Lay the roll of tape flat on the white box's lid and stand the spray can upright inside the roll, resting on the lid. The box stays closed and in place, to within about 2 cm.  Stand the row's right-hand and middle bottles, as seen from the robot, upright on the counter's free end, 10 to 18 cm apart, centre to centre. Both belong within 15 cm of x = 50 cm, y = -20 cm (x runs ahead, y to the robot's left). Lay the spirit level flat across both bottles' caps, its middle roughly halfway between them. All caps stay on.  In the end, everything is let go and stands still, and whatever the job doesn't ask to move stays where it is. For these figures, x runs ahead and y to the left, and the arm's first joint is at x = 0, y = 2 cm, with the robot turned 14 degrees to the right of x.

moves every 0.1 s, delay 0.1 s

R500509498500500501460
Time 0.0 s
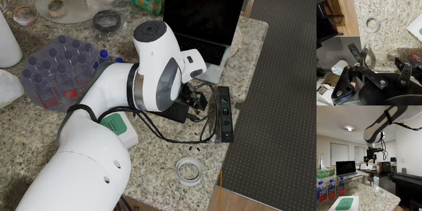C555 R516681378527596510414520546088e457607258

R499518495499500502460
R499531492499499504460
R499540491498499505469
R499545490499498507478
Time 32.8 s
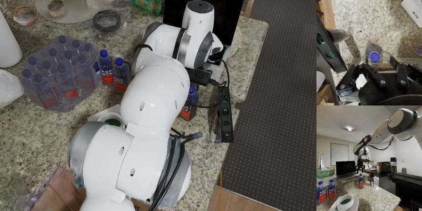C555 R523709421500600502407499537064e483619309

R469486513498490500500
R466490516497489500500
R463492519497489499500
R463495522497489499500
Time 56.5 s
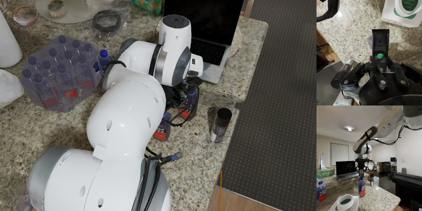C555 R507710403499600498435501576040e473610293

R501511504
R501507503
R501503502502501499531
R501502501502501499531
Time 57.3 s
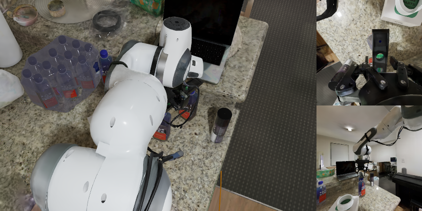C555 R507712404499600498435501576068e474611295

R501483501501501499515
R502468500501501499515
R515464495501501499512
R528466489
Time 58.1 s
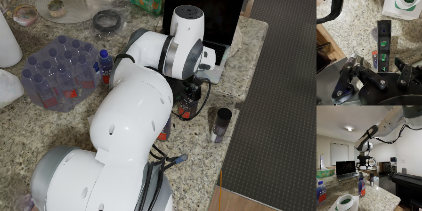C555 R517701403500600501438500578087e474610292

R546505484499497500500
R547508486499497500500
R548511488499496500500
R548513490499496500500
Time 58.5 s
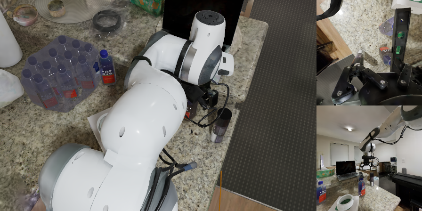C555 R530702398500600500438500579087e477611292

R545513493500496500500
R535510496500497500500
R530509499501497500500
R526508500501497500500
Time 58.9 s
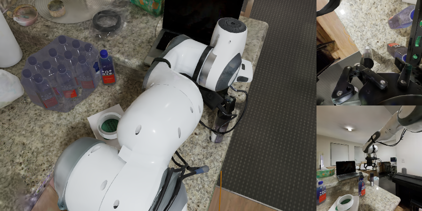C555 R542705394500600499438501579087e481612294

R524507500501496500500
R522506500501496500500
R518505501501497500500
R515505502501497500500
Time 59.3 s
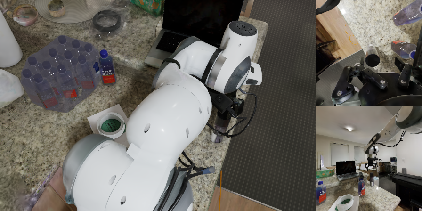C555 R548707393500600498438501578087e483613296

R513505502501497500500
R512505502501497500500
R513504501502497500500
R513504501502497500500
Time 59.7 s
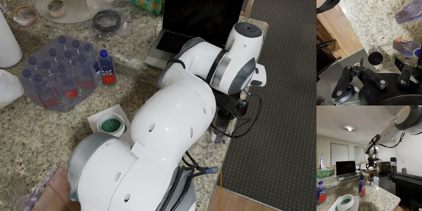C555 R551708393499600498438501579087e485614297

R512504501502497500500
R509503502502497500500
R506503504502497500500
R504502504502497500500
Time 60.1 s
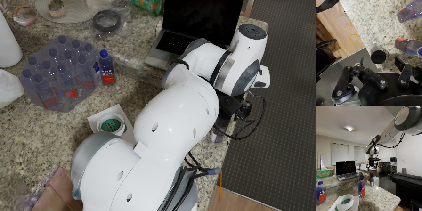C555 R553708392500600498438501578087e485614297

R503502504502497500500
R503502504502497500500
R503502504502497500500
R502502503
R500502503
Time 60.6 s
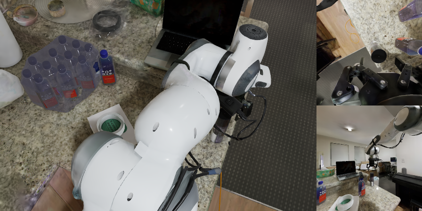C555 R554708392500600499437501578087e486614297

R498501502
R497500502
R498500501
hold
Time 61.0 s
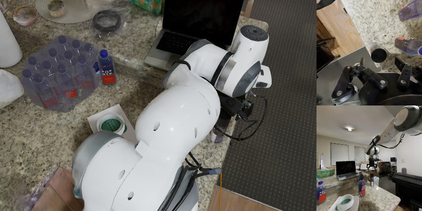C555 R554709393500600500436500577087e486614298

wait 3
R500508500
R499516500
R499526500
R498535498
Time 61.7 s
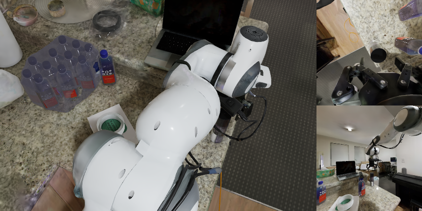C555 R554710393500600500436500577087e486615298

R498536497
R497534497
R497527497
R497521496
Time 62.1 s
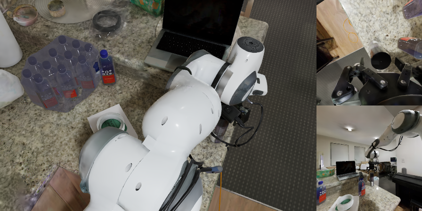C555 R555720394500600500436500577087e488616301

R497512496500500500460
R496506496500500500460
R496502496500500500460
R497501496500500500460
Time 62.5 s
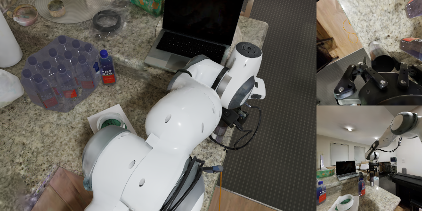C555 R555724394499600500436500577070e489617302

R497501496500500500460
R497501496500500500460
R497501496500500500460
R497501496500500500460
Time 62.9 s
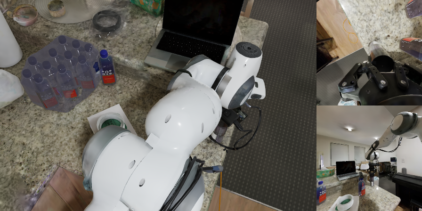C555 R555724394500600500436500577051e489617302

R497501496500500500460
R497501496
R497501497
R497501497
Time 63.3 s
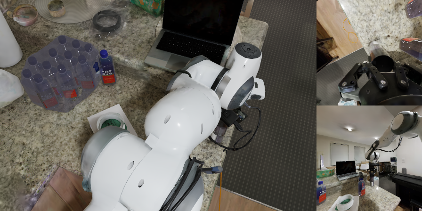C555 R555724393500600500436500577050e488617301

R498501498
R497487498
R496472499
R484462494499498500490
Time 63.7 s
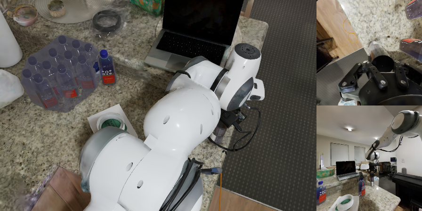C555 R554724393500600500436500577050e487616300

R472454490500497500490
R462456487500496499490
R456461483500496499490
R454469480500496499490
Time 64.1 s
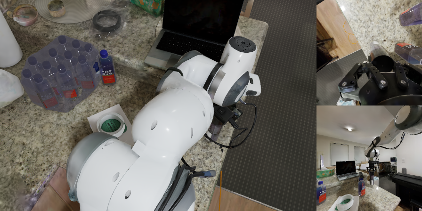C555 R547716391499600500434500575050e483613296

R454474479500497499490
R455476479500498499490
R456477479500498499490
R456477480
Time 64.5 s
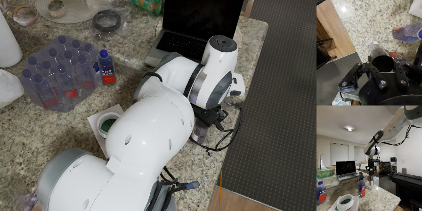C555 R533711386499600500429500571050e475609287

R456476481500500499490
R455476481500500499490
R455475482500500499490
R455475483500500499490
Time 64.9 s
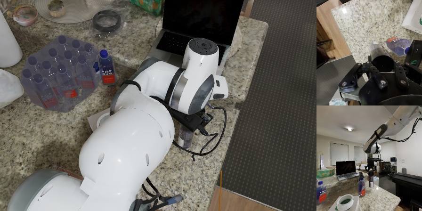C555 R520708380499600499427500568050e469607278

R455475483501500499490
R455475485501500499490
R455475486501500499490
R455475490501500498490
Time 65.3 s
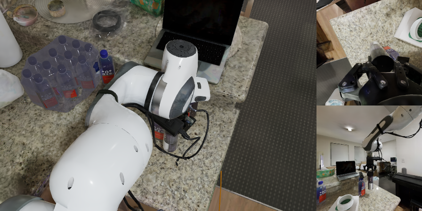C555 R507705376499600499424499565050e462606270

R454475494501499498490
R455475502
R455476508500500499490
R457476515500500499490
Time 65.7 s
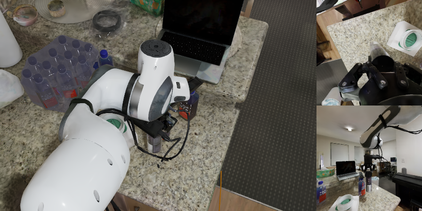C555 R494702374499600500422499562050e458606263

R458477520500500499490
R459476525500500499490
R459475529500500499490
R459476533500500500490
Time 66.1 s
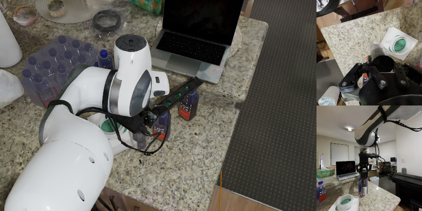C555 R480700377500600500420500559050e456606262

R459478535499500500490
R459482537499499500490
R461486537
R470487532
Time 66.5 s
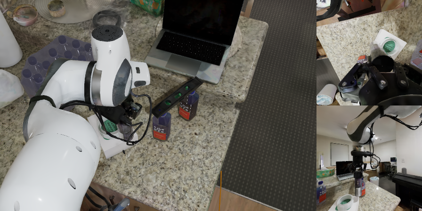C555 R468697383500600501418500557050e456606265

R475489529498501500490
R480490527
R482490526499501500490
R484489524
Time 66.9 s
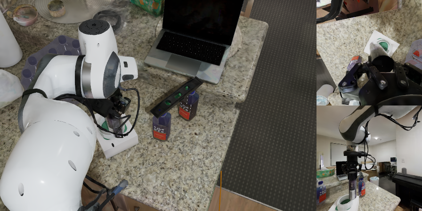C555 R460698388499600500416499555050e457606270

R487489522
R489488521
R490488521
R491488520500502498490
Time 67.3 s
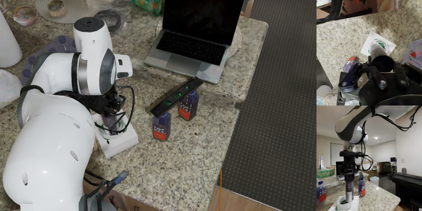C555 R456699390499600500416499554050e458606273

R491488520
R492489520
R494488520
R497488518
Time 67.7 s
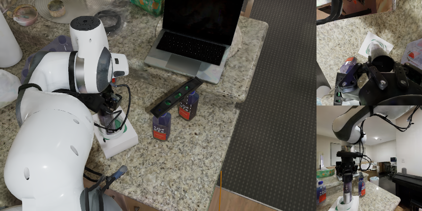C555 R453700391498600499416499554051e458606274

R500487517
R501487516501502497490
R502486516501502497490
R502486516501502497490
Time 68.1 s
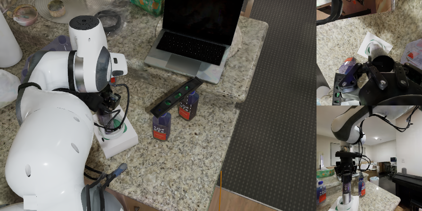C555 R452700392498600499416499554051e458606275

R501487514
R500489511
R500491507
R500494504
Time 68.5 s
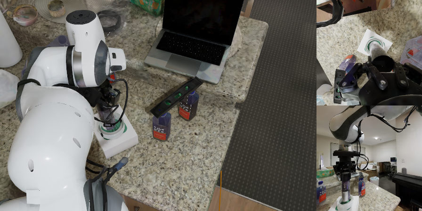C555 R452698395500600500417500555051e459607277

R500497501
hold
R501501498
R501501498
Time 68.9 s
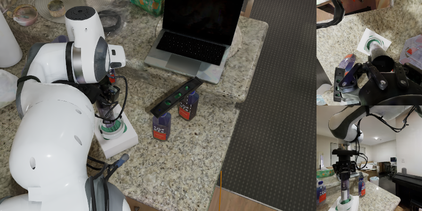C555 R452696396500600500417500556051e459607278

R501501498
R501501498
R501501498
R501501498
R501501498
R501501498
R500501498
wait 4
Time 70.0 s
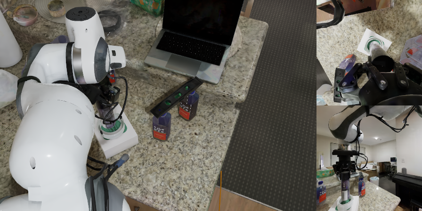C555 R452697396500600499417501556051e459607278

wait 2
R501499502
R502501505
R502501506
R502504507
R502507507
R501508508
R501511508
R501513508
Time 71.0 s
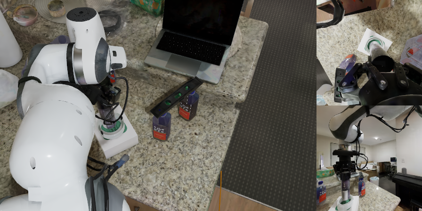C555 R453697396501600499417501556051e459607278

R500512507
R500513507
R500513507
R500512508
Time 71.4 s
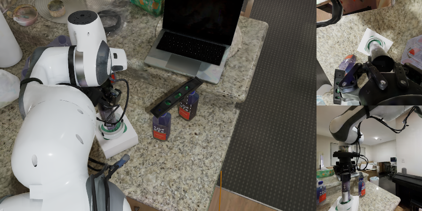C555 R453699396501600499417501556051e459607279

R500513508
R499514508
R499513508
R499513507
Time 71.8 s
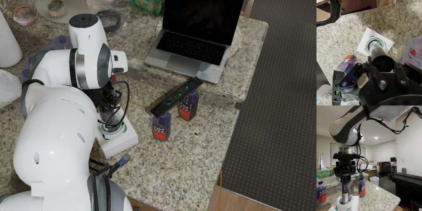C555 R453702396501600499417501556051e460607279

R499513507
R499512507
R499513507
R499513507
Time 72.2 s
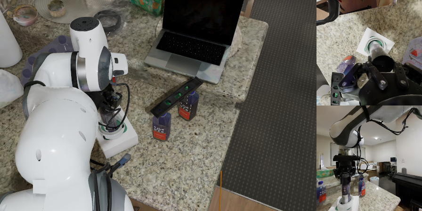C555 R453704396500600499417501556051e460607280

R499512507
R499513507
R499514507
R499511507
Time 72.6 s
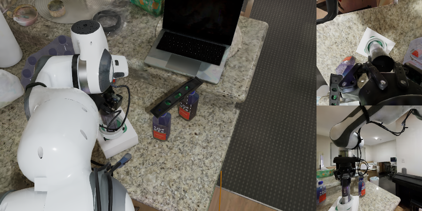C555 R453707396500600499417501555051e460607281

R499509507
R499506507
R499507507
R499507507
R499507507
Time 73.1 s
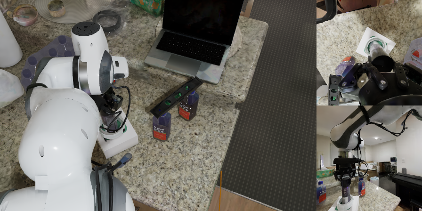C555 R453708396501600500417501555051e460607281

R500500500
hold
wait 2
R500500500500500500537
R500500500500500500537
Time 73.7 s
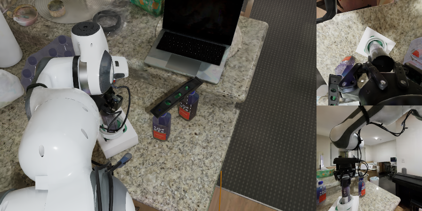C555 R453707396501600500417501555051e460607281

R500500500500500500537
R500500500500500500530
R500500499500500500521
R500500499500500500513
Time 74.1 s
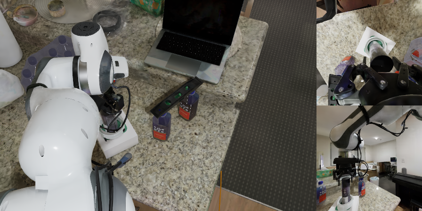C555 R453708396501600500417501555079e460607281

hold
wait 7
R500486500
R499472500
R499452500
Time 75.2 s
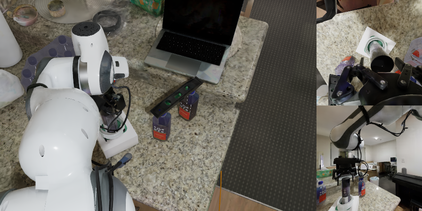C555 R454707397501600500417500555087e460607281

R499435498
R498434497
R497441496
R496461496
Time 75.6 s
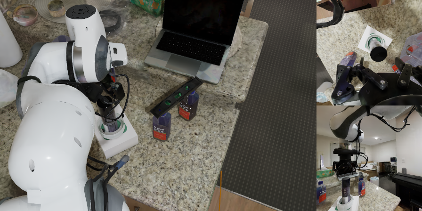C555 R454692397502600502417501556087e459607277

R496479496497499502500
R496491497497499502500
R496496497497499502500
R496496498497499502500
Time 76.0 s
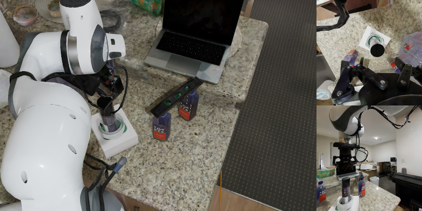C555 R454686397503600502417501556087e458606275

R496496498497499502500
R496496499498499502500
R496497501499499502500
R497499502
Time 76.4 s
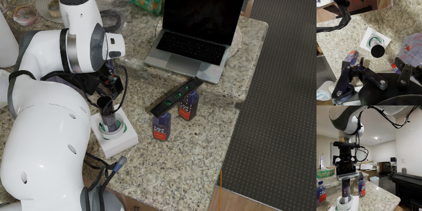C555 R454685396502600501417502556087e459606276

R498500502
hold
hold
hold
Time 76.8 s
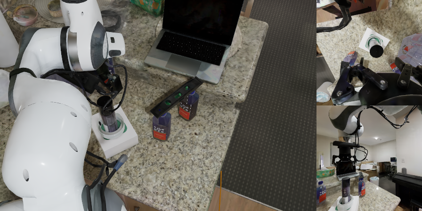C555 R453685396501600500417501556087e459606276

hold
hold
hold
hold
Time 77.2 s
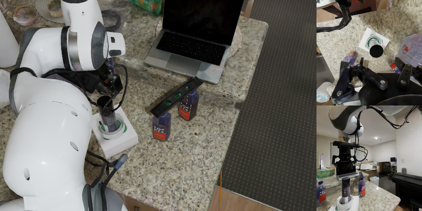C555 R453685397501600500417501555087e459606277

hold
hold
hold
hold
